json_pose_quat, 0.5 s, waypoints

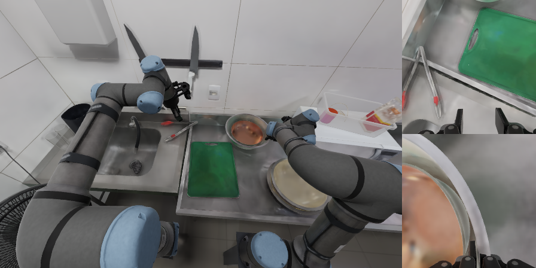R 613 -425 145, 22 38 -90, -45 -78 -44, 6. L 504 130 408, 23 -16 -96, -90 -42 -14, 40. Camera -65 -21 938, 65 4 -76, 7 -100 0
{"right": {"position": [0.613, -0.425, 0.145], "rotation": [0.216, -0.941, 0.252, -0.059], "gripper": 0.006}, "left": {"position": [0.504, 0.130, 0.408], "rotation": [0.007, 0.831, -0.539, 0.140], "gripper": 0.040}}

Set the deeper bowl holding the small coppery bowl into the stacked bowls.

{"right": {"position": [0.441, -0.490, 0.236], "rotation": [0.218, -0.945, 0.238, -0.052], "gripper": 0.000}, "left": {"rotation": [0.008, 0.831, -0.538, 0.140]}}
